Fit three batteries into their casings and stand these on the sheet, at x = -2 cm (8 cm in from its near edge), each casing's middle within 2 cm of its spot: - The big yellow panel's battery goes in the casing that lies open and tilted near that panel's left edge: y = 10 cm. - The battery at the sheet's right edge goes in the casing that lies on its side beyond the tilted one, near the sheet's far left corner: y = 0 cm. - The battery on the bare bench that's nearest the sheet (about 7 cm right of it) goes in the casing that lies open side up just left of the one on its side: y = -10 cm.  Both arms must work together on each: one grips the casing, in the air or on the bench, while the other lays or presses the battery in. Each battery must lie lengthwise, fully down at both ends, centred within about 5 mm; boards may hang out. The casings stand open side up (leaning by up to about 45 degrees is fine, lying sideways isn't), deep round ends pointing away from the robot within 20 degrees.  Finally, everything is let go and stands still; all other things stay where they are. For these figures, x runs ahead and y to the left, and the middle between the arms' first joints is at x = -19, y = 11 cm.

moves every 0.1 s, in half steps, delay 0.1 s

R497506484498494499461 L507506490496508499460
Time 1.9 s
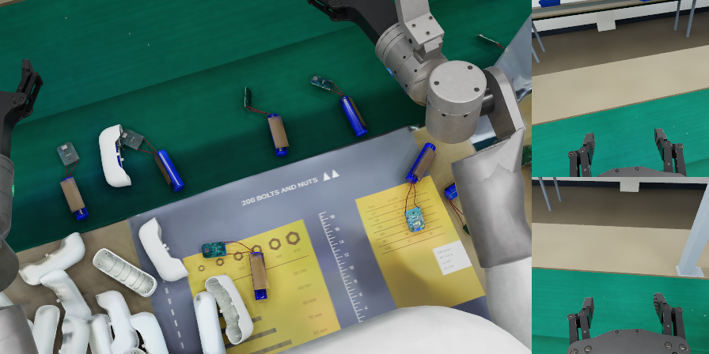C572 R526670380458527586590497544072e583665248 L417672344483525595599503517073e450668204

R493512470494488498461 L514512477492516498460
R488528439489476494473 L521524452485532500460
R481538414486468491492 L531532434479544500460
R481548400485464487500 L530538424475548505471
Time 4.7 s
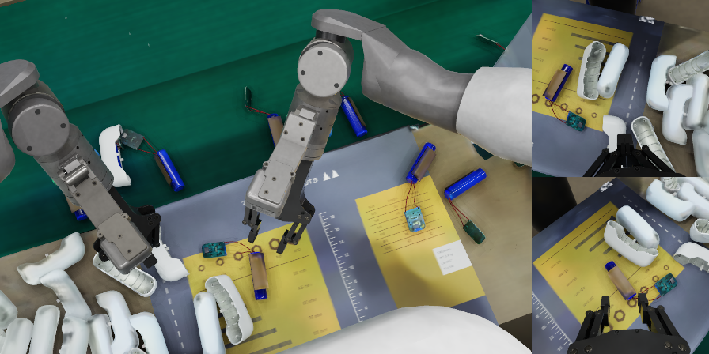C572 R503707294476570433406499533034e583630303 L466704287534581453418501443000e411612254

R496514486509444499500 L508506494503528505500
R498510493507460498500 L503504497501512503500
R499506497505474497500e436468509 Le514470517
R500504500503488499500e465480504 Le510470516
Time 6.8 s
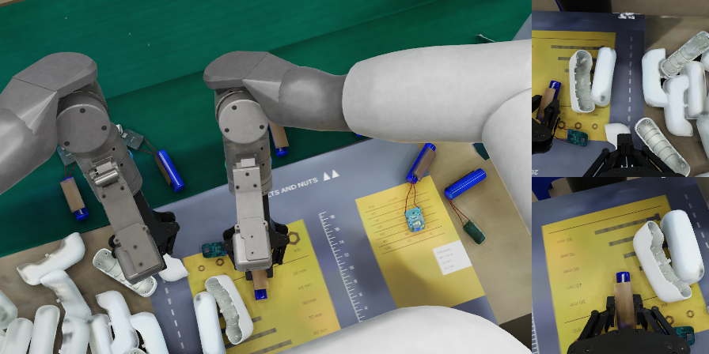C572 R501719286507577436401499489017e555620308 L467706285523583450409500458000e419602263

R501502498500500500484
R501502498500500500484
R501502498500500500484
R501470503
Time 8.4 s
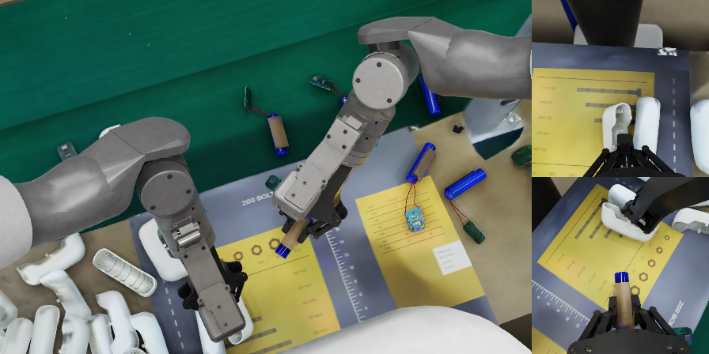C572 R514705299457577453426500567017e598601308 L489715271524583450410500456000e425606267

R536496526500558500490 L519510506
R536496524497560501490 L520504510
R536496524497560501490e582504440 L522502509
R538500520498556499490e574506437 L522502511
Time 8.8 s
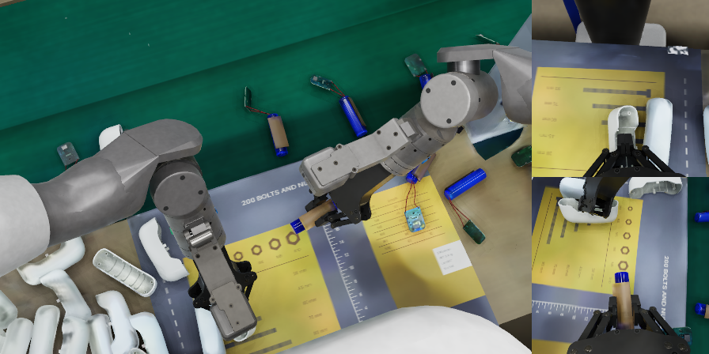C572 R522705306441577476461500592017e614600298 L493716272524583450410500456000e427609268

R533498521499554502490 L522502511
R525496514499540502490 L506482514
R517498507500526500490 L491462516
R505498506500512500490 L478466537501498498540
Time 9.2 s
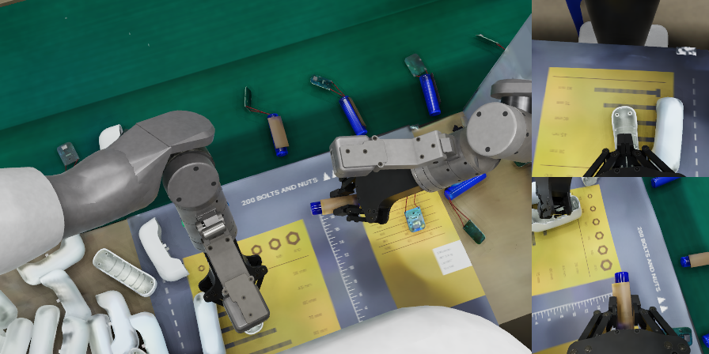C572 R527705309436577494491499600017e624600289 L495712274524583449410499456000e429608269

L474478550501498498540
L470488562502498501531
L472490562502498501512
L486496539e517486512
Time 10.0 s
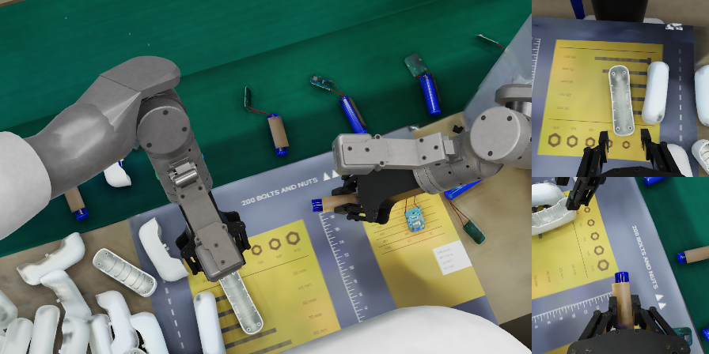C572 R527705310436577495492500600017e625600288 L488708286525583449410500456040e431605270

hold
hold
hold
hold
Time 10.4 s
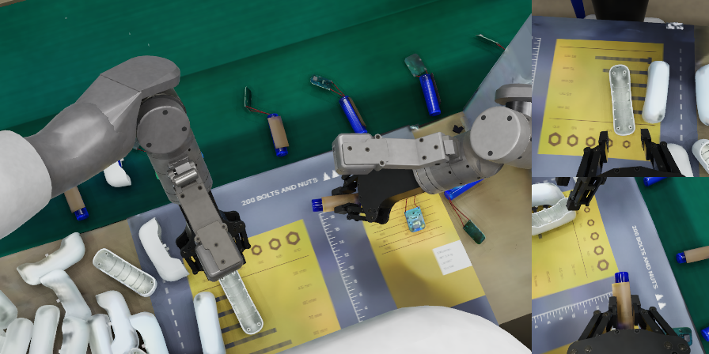C572 R527705310436577495492500600017e625600288 L488708287525583450410500456040e431605271

hold
L502522492500496500500
L505542483500492500500
L502544480
L503534484
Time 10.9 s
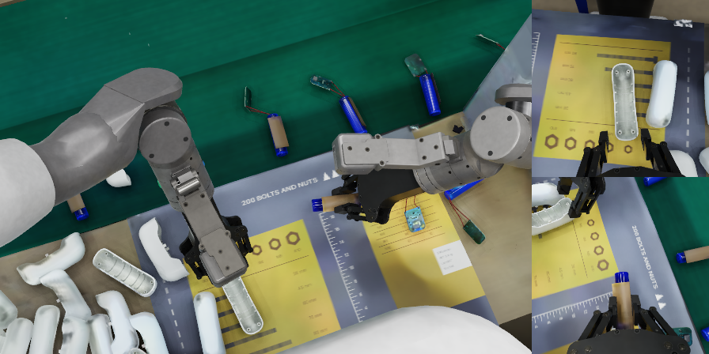C572 R527705310436577495492500600017e625600288 L489713285527583451412501453040e431607270

L503530490
L504530489
L500518492500500500460
L499506496500500500460
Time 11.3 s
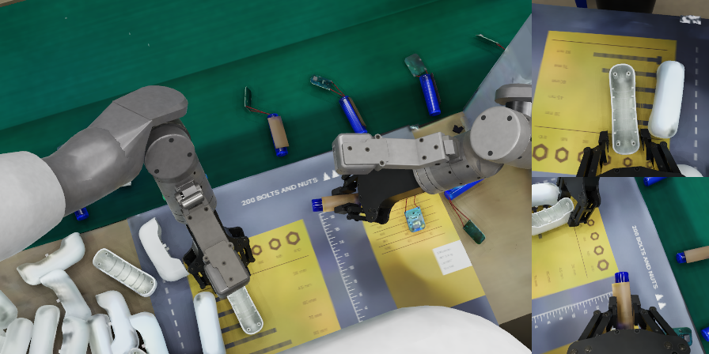C572 R527705310436577495492500600017e625600288 L490719283527583451412500452034e432610270

L501502498500500500473
L501502498500502500473
L500500500500502500473
L499468504
L496436505500498500490
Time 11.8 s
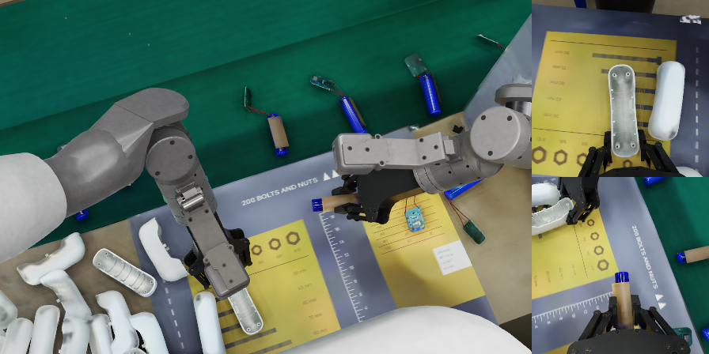C572 R527705310436577495492500600017e625600288 L490717283526583450412500453029e431609270

L500436519502484501490
L504454526502472501490
L508478534500458500490
L511494539501446498490
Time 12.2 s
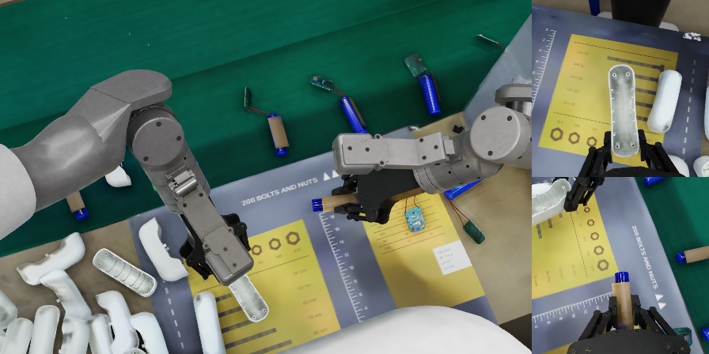C572 R527705310436577495492500600017e625600288 L491708288535583457423500437029e426603268

L509502538501444498490
L510502535498444499490
L514500536498444499490
L513500538501444498490
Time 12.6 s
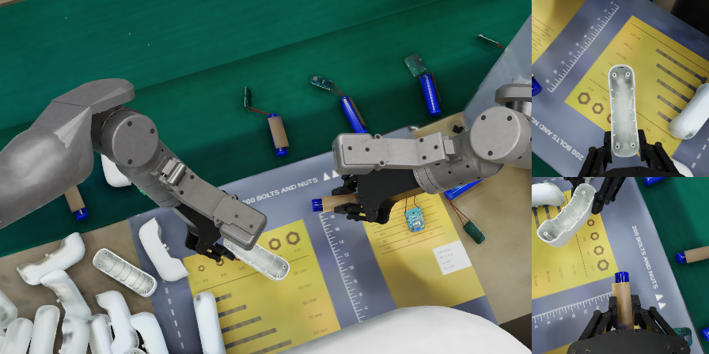C572 R527705310436577495492500600017e625600288 L493709297550583476456500410029e419604263

L512502535501444498490e464522468
L513502533498444499490e468528467
L518506531499448497490
L516512528501456498490
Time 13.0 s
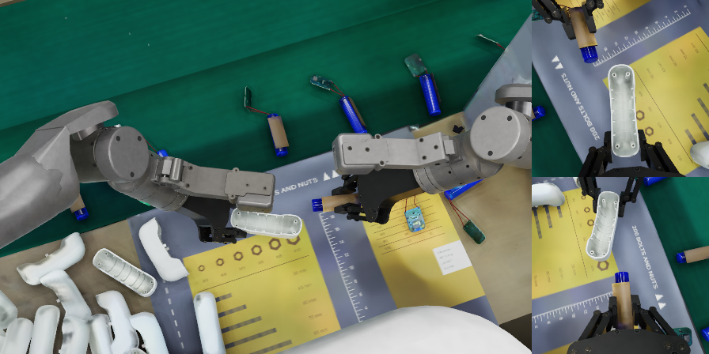C572 R527705310436577495492500600017e625600288 L495710304555583496491500400029e415607259

L513534512499474497490
L512550502499490497490
L509544499
L505530497
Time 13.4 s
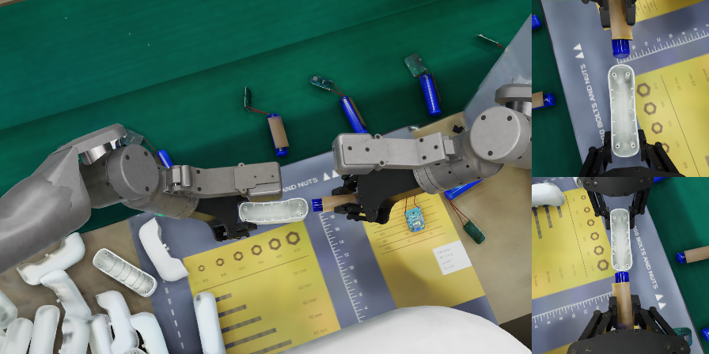C572 R527705310436577495492500600017e625600288 L498717307556583505508500400029e415613258

L502514501500500500514
L500506500500500500509
L500502500500502500506
hold
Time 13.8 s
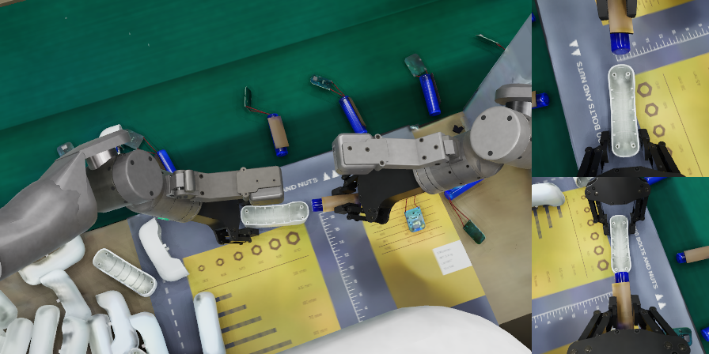C572 R527705310436577495492500600017e625600288 L498719307556583505508500400037e416615258

hold
hold
L502498501500500487500
L503498499502500473500
L496502501503498470500
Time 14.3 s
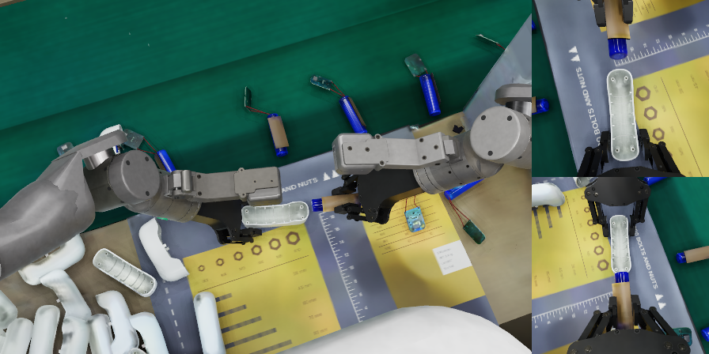C572 R527705310436577495492500600017e625600288 L499719307564577505507501400037e415617257

L494504500501498471500
L496502501499498483500
L495504503e495514488
L499498504500498500464e496508492
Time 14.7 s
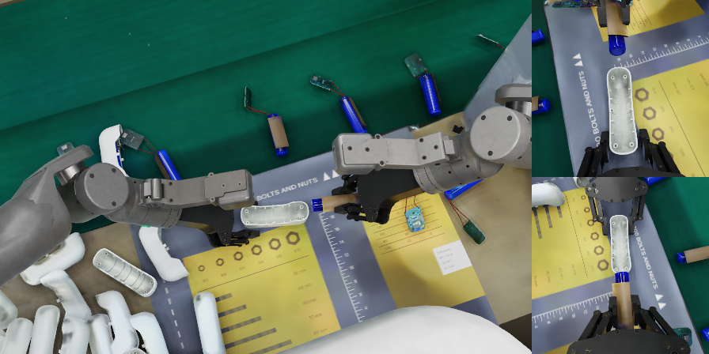C572 R527705310436577495492500600017e625600288 L499719307573568505507500400037e414621253

L497498503500498500464
L497498501500500500473
L500500500500500500473
L498500499500500500473
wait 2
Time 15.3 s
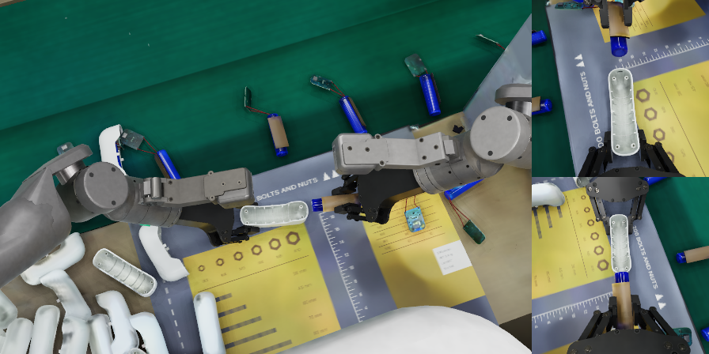C572 R527705310436577495492500600017e624600289 L498719307573568506508500400029e413622252

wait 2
R470502497
R440504496
R425504491
R456502494
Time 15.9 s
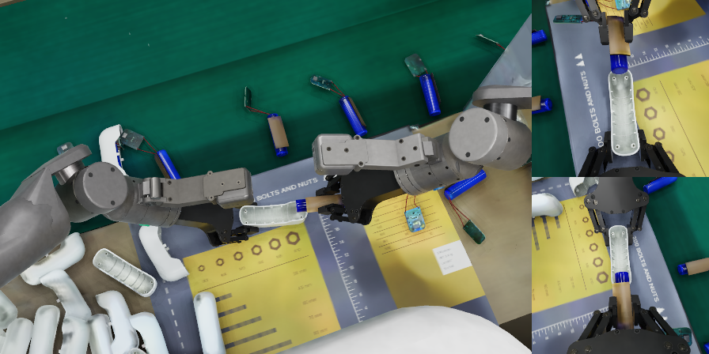C572 R520705309436577495493500600017e621602292 L498719307573568506508500400029e413622252

R456506494
R444510497
R442508492
R466516496e477526512
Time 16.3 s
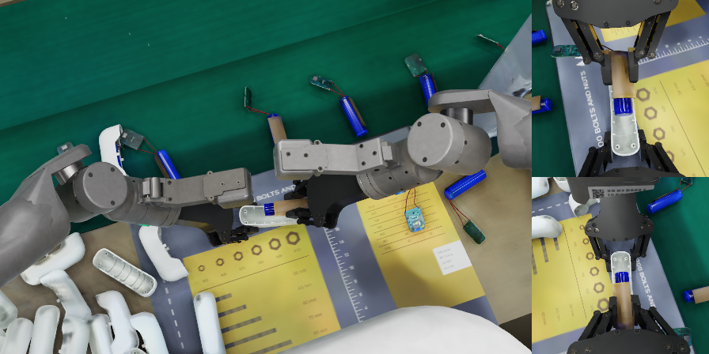C572 R508707308436577495492500600017e613606298 L498719307573568506508500400029e413622252

R480524498e484526505
R490524499
R496520499
R497512501499502502514
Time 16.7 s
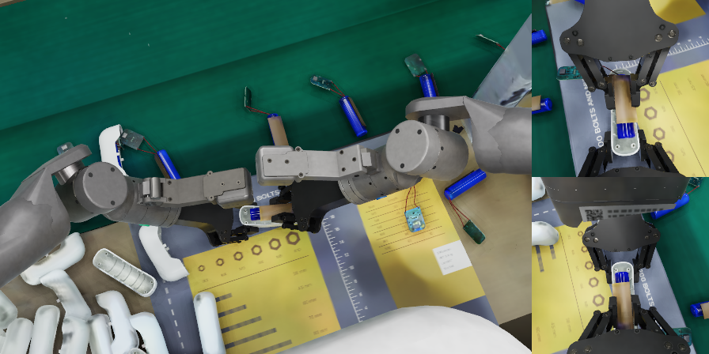C572 R506711308436577495492500600017e610609300 L498719307573568506508500400029e413622252

R498504499500502500509
R500500500500500500506
hold
hold
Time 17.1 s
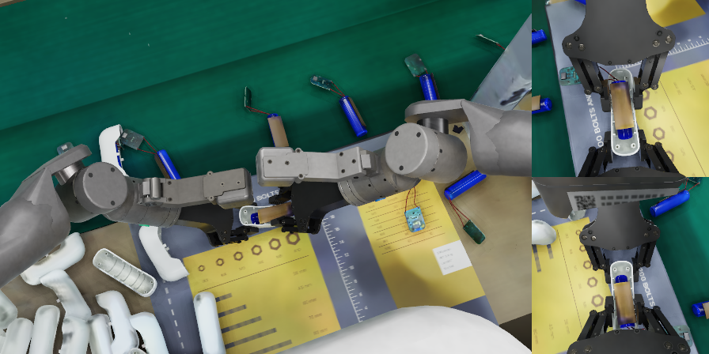C572 R506712308436577495493501600025e610610300 L498719307573568506508500400029e413622252

hold
R500494500
R500490500
R502492501502500501474
R502496501500500500474
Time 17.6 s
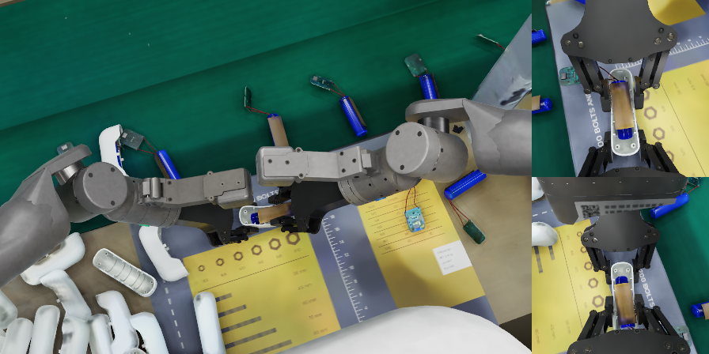C572 R506711308436577495493500600020e610609300 L498719307573568506508500400029e413622252

R500500500500500500486
R499500502
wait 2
R500506500
R500514500
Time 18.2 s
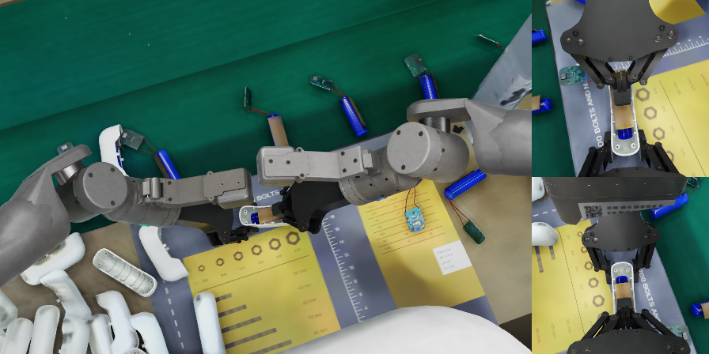C572 R506711308436577495493500600000e610610300 L498719307573568506508500400029e413622252

R501516498
R501518496
R503516497
R504516495
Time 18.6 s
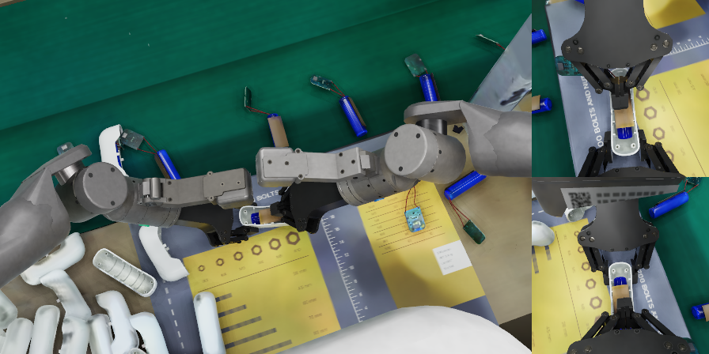C572 R505713308436576495493500600000e609611300 L498719307573568506508500400029e413622252

R504516495
R502514494
R501508496
R503504497
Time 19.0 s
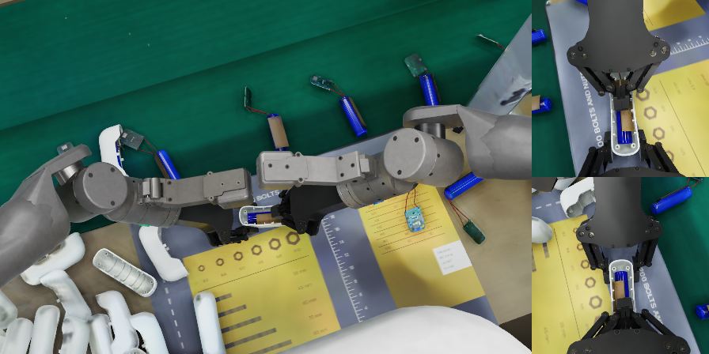C572 R505715308435576496493500600000e609611300 L498719307573568506508500400029e413622252

R503504497
R503504497
R503504497
R503504497
R503504497
R503504499
R503482499 L502500501500500500515
R503458499 L502500501500500500515
R497458503 L473476498500500500512
R493468508 L447452496
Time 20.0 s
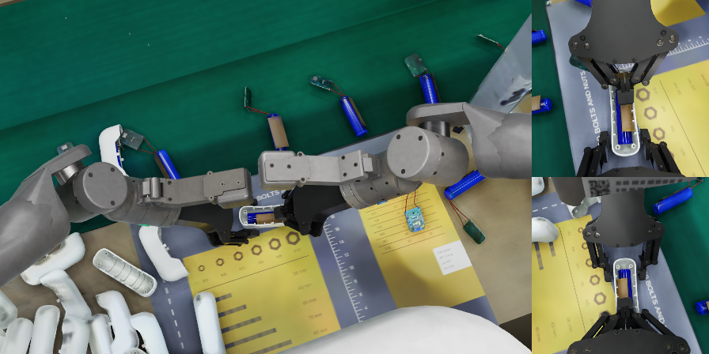C572 R506711307436577495493500600000e610610300 L497717306573568505507499400042e411620251

R494486506501500498540 L423444499
R492496504501500496540 L418444495
R491500503501500496533 L415462490501510504500
R491504503501500496514 L417480484500522506500
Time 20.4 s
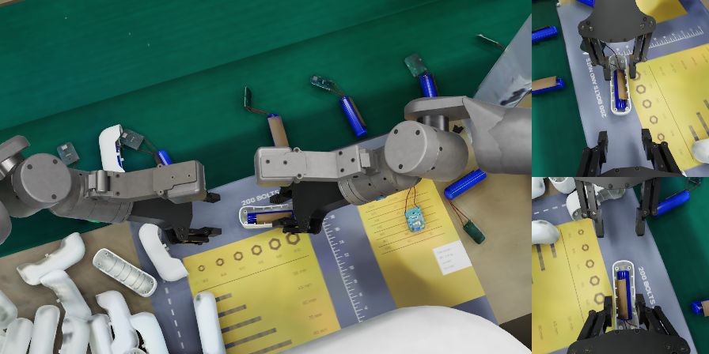C572 R506710307438579495493501600033e610609300 L483708305573568504506500400042e405614246

R490512505 L418496481501528509500e492494491
R491518503501500498500 L416504480503530511500e497498495
R493528502 L421504479501532509500
R494534500 L421504479501532509500
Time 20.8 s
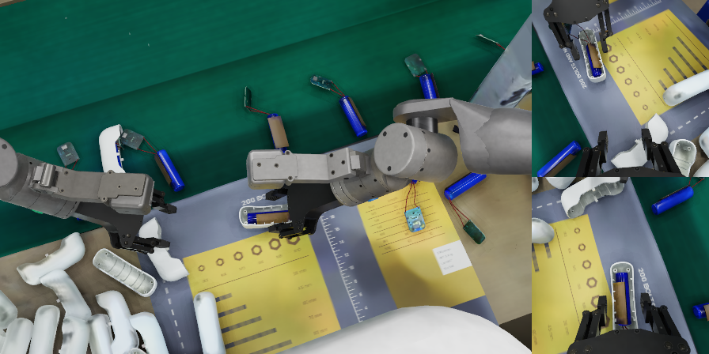C572 R505714308440580495492500600041e607610301 L467706300569572489484500401042e403611244

R497522501500500500460 L421506479503532511500
R498506499500500500460 L421506477503534511500
R497498501502500501471e506506495 L423504478503534509500
R497496501499500502472 L423504478505532510500
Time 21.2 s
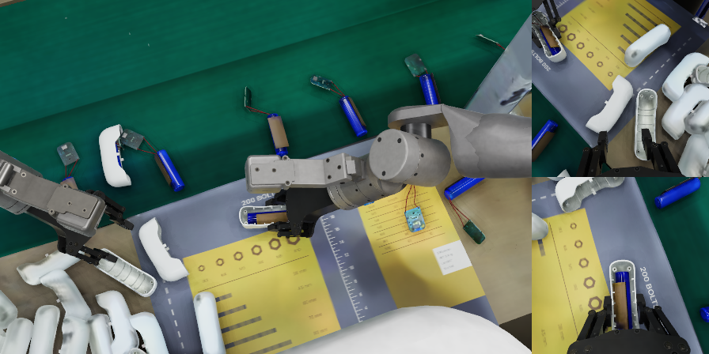C572 R505718308440580496492500600028e606612302 L449707294558577472456500410042e404610246

R502468501499500502472 L454504488502518507500
R504440501500500500472 L484502497e507478517
R501442490502486501490 Le509474519
R496454480501472503490 L492502498
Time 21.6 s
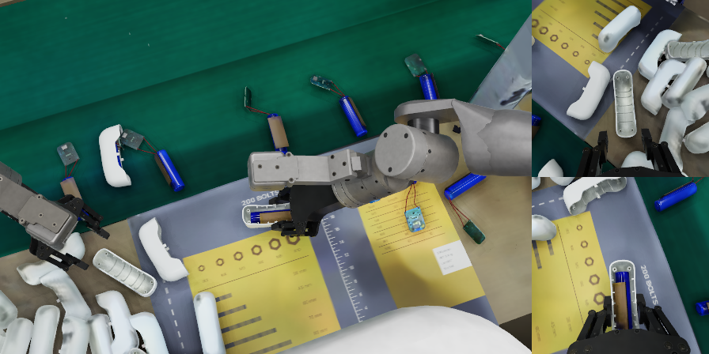C572 R506712307441580494490501600028e608610301 L444707292554578469450501414042e404608247

R496474467501458503490
R495486463501450503490
R494494458500448500490 Le507484513
R494496460502446501490 Le508482513
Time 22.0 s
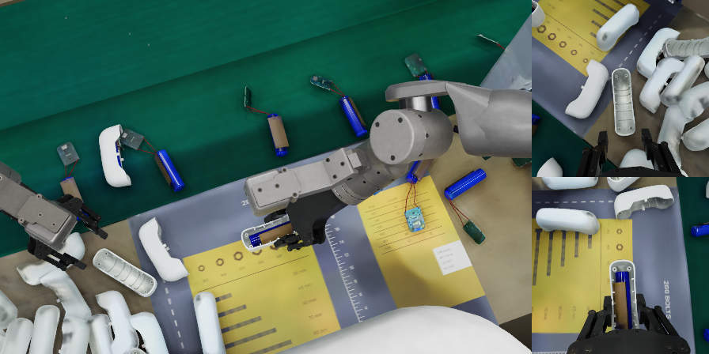C572 R506707298445580475460501592028e606606303 L444707292554579469449500414042e405606248

R494494458502446501490e460508519
R494494458502448501490e459510517
R490494457499448502490
R493494456499446502490
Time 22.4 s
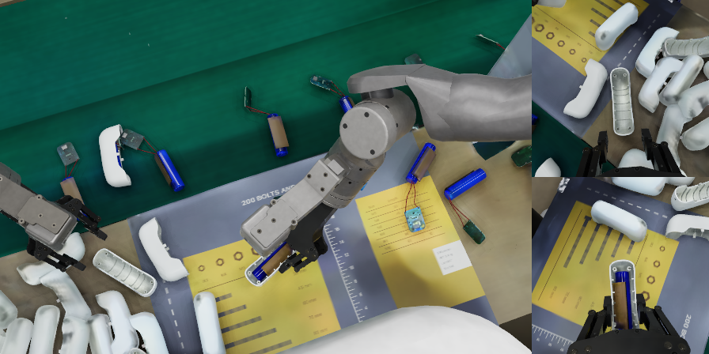C572 R505707287461580454424501565028e595607308 L443707292553579468449500414042e406605250

R492496458502446501490
R493496456502448501490
R493494456499446502490
R495496456500446500490
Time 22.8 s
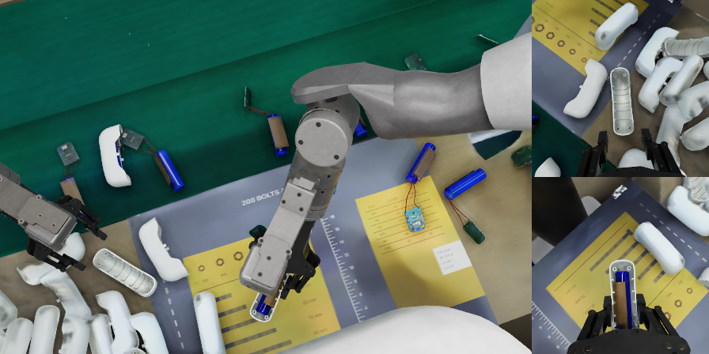C572 R505706277482579442405500530028e582607312 L443707292553579469449500414042e406604250

R494498458502448501490e436514505
R495500456501448503490e435516501
R495516456499456502490
R499532458500462500490
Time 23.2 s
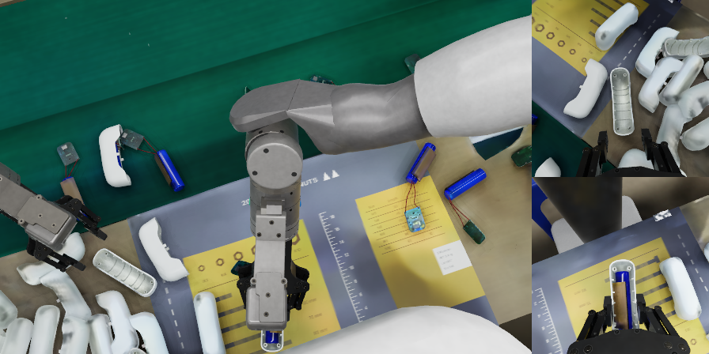C572 R505708269503580440400500494028e569610312 L443707292553579469449500414042e406604250

R504542466500472500490
R503544470498480499490
R502534482498490499490
R499522489
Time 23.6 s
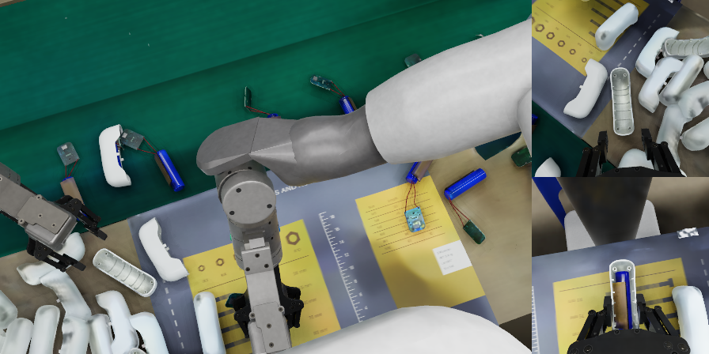C572 R506715264513580441402500480028e561614311 L443707292553579469449500414042e406604250

R499510497e490498499
Re491494501
hold
R497498503
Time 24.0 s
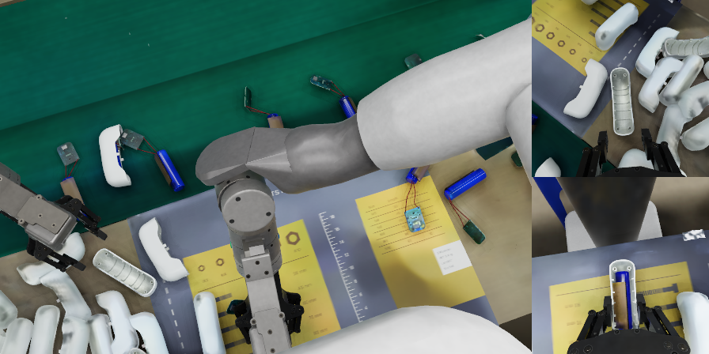C572 R507717263513580441402501479028e559615310 L443707292553579469449500414042e406604250

R496498501
R496498501
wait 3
R500500500500498500514 L510524495499500496500
R500500500500498500512 L518548489496498492500
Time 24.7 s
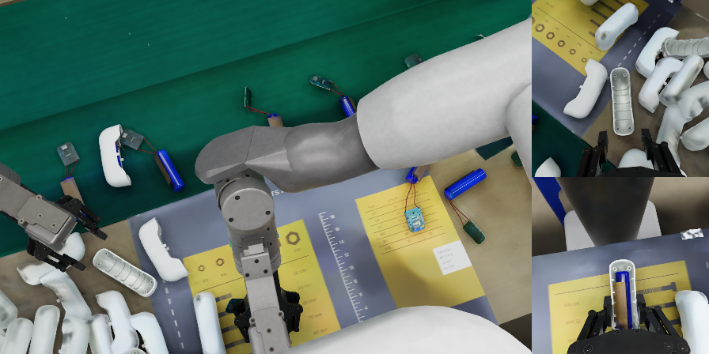C572 R506717263513580441402500479029e559615310 L444708293554578469449501414042e407606250

R500500500500500500510 L517550485495498496500
L511538491
R500462506 L506530494
R500424515 L507530492
